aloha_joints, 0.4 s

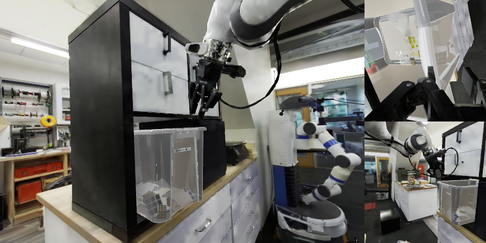R joints 2 -4 5 -111 -11 132 -58, 643 53 383, 43 -10 -90, -84 32 -44, 41. Camera 376 521 337, 57 -82 4, -82 -57 -5
[0.038, -0.069, 0.086, -1.944, -0.193, 2.309, -1.004, 0.46]

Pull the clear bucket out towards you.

[0.032, 0.014, 0.073, -1.823, -0.131, 2.234, -1.209, 0.45]
